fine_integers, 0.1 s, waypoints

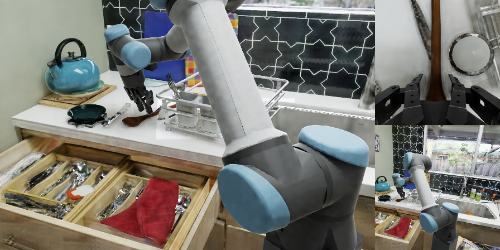R 717 -91 282, -1 -30 -95, -100 -6 3, 39. Camera -221 538 749, 68 -60 -43, -66 -75 0
71749,-9058,28173,21159,-19752,2887,3899

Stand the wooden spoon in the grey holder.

71887,-9322,26911,21108,-19760,2940,3394
